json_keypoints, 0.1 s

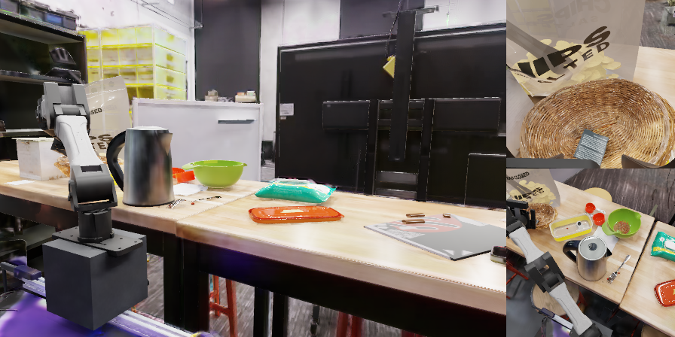R 363 552 105, 84 32 -45, 31 -95 -8, 66. Camera -469 -600 252, 88 45 -14, 46 -89 2
{"arm": {"points": [263.1, 513.6, 158.7, 349.8, 592.4, 108.4, 377.0, 510.8, 101.4]}}

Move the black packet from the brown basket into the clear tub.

{"arm": {"points": [261.6, 515.8, 154.9, 348.2, 595.5, 105.4, 375.5, 513.3, 97.4]}}
